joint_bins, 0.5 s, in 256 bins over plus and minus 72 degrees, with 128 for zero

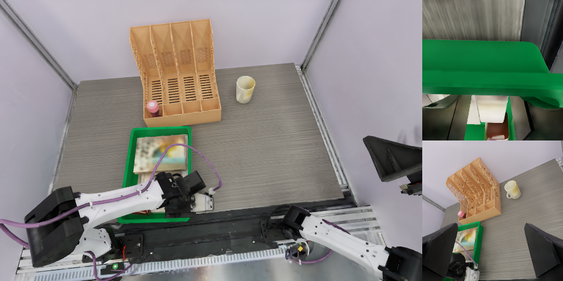R joints 47 36 111 -79 44 35, 87 -359 479, 100 6 -5, 2 -85 -52, 89. L joints -65 93 53 -47 1 29, 114 91 24, 0 -6 -100, -100 7 -1, 45. Camera -49 -38 826, 46 -3 -89, -10 -99 -2

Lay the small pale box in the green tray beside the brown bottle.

128 128 128 128 128 128 255 128 128 129 127 128 128 129
